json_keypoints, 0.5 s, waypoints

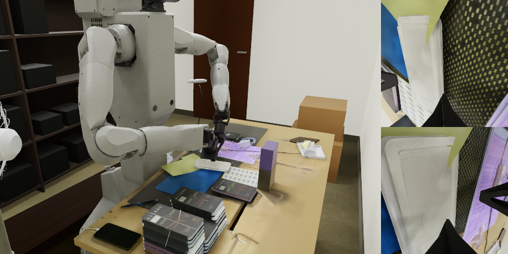R 322 126 62, -18 62 -77, -24 73 64, 0. L 292 215 51, 19 -61 -77, -24 73 -64, 0. Camera 958 -983 679, -53 77 -34, 82 57 0
{"right": {"points": [343.3, 51.8, 154.3, 324.6, 118.7, 55.9, 319.8, 133.2, 68.8]}, "left": {"points": [269.1, 288.3, 142.8, 289.5, 222.0, 44.3, 294.3, 207.5, 57.2]}}

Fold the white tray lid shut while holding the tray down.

{"right": {"points": [339.5, 47.6, 153.4, 319.4, 113.3, 54.5, 314.5, 128.4, 67.7]}, "left": {"points": [268.7, 289.1, 142.2, 289.4, 222.3, 44.2, 294.2, 207.8, 57.1]}}
